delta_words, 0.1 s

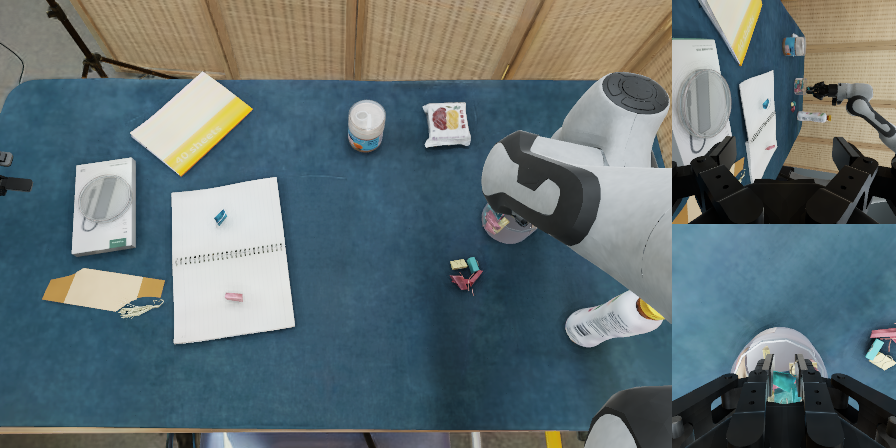R 332 740 314, 3 100 -2, -77 1 -64, 19. L -525 666 357, 97 26 0, 26 -97 0, 85. Camera 824, -1 93 37, 100 1 0

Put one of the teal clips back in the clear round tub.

R left 2 down 7 away 10 tipaway 1 ccw 1 tipleft 2 close 18 L right 0 close 1
